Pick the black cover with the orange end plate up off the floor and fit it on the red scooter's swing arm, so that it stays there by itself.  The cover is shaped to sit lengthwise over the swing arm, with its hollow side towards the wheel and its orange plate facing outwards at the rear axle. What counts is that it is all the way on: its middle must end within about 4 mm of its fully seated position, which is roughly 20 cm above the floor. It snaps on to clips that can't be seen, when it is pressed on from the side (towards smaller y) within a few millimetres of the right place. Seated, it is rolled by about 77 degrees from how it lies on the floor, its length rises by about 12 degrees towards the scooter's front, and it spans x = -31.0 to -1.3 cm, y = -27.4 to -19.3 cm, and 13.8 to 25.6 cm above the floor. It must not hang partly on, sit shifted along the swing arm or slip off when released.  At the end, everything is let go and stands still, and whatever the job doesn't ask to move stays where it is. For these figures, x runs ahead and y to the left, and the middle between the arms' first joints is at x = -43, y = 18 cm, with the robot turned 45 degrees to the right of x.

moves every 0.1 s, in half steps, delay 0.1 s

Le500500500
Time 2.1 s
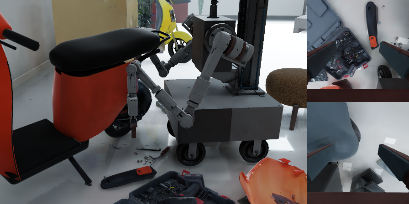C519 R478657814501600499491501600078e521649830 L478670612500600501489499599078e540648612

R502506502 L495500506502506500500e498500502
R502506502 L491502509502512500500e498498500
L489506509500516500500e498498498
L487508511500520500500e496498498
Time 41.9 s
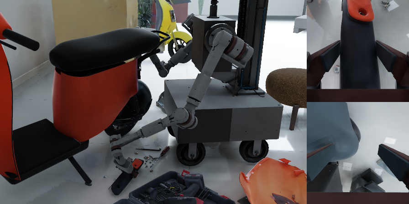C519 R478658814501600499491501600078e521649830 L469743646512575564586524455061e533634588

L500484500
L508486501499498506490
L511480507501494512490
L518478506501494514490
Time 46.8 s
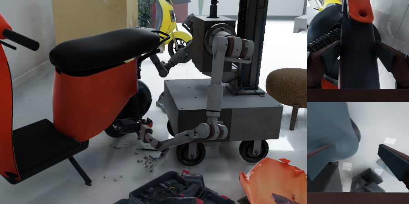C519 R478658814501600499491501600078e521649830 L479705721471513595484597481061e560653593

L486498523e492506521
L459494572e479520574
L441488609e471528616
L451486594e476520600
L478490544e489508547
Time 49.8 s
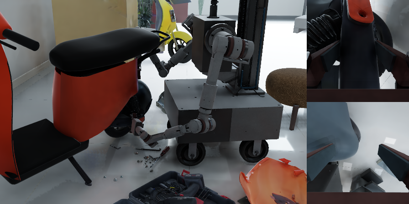C519 R478658814501600499491501600078e521649830 L466704742472514595485597481061e554658616

L494498503
L494498503
L496498502
hold
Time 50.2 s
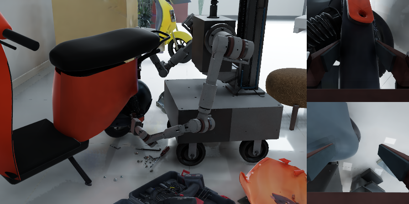C519 R478658814501600499491501600078e521649830 L465704743472513595485597482061e553658617

hold
hold
L500500498500500502514
L502504496500500502508
L502502498500500500516
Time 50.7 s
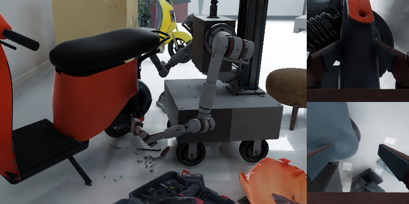C519 R478658814501600499491501600078e521649830 L465703742471513595484597482065e553658617

L500502498500500498510
L500502500500500500507
hold
hold
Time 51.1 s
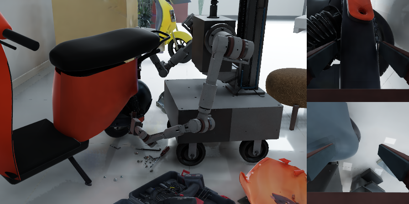C519 R478658814501600499491501600078e521649830 L464703742471513595484597482077e553658617

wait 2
L503498488
L506496476
L506498478
L506498478
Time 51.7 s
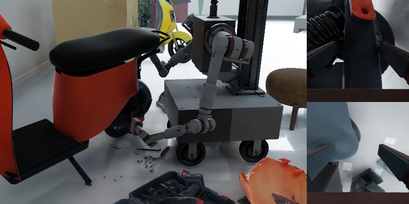C519 R478658814501600499491501600078e521649830 L465702740471513595483597482077e554658615

L506492476
L508494475
L508494477
L506494482
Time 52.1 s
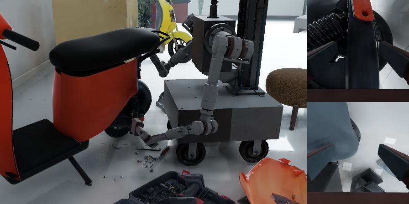C519 R478658814501600499491501600078e521649830 L466700735471512595483597482077e556657610

L504492482
L506486478
L506484476
L506484476e516500479
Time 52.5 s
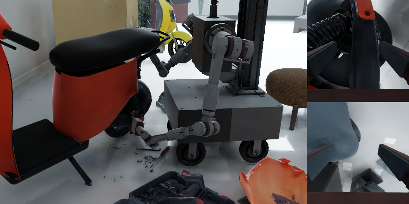C519 R478658814501600499491501600078e521649830 L467698731471512595484597482077e557657606

L505492486e515502489
L503488488
L504480484
L504482484
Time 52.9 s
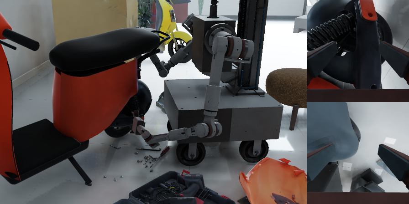C519 R478658814501600499491501600078e521649830 L468695728471512595484597483077e559657602

L503492492
hold
hold
hold
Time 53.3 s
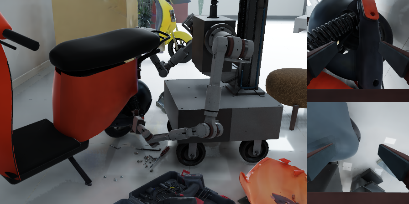C519 R478658814501600499491501600078e521649830 L468693726471512595484597482077e560656600

hold
hold
hold
hold
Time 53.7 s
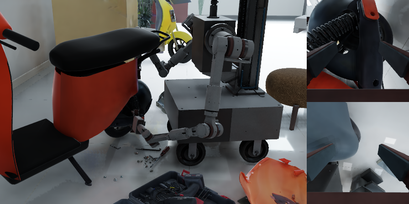C519 R478658814501600499491501600078e521649830 L468693726471512595484597482077e560656600

hold
hold
hold
hold
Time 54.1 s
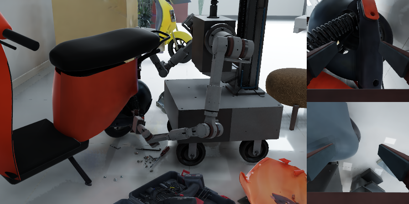C519 R478658814501600499491501600078e521649830 L468693726471512595484597482077e560656600

hold
hold
hold
hold
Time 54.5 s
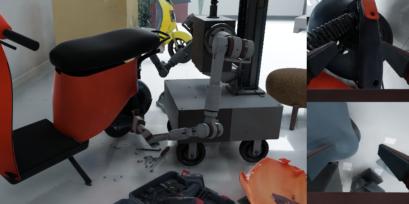C519 R478658814501600499491501600078e521649830 L468693726471512595484597482077e560656600

done
